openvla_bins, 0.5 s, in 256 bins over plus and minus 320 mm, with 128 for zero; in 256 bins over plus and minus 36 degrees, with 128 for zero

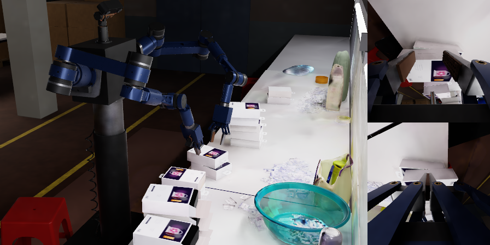R 67 135 1987, 23 68 70, -80 -28 53, 0. L 165 96 2137, -20 98 8, 80 21 -57, 51. Camera 946, 0 -94 -34

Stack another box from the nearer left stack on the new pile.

127 128 131 128 128 128 0 128 128 128 128 128 128 174
